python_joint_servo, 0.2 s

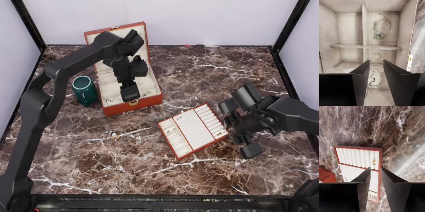R joints 37 78 45 -35 0 100, 236 -225 71, 29 23 -93, -84 -41 -37, 19. L joints -34 137 126 -69 0 38, 419 122 70, 13 -9 -99, -94 -32 -10, 25. Camera -121 0 721, 58 1 -82, 2 -100 0
right.servo_j([0.640, 1.369, 0.786, -0.606, -0.008, 1.741])
right.gripper.move(0.019)
left.servo_j([-0.590, 2.395, 2.191, -1.201, 0.001, 0.661])
left.gripper.move(0.025)

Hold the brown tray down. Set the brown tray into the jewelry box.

left.servo_j([-0.589, 2.384, 2.226, -1.238, 0.003, 0.662])
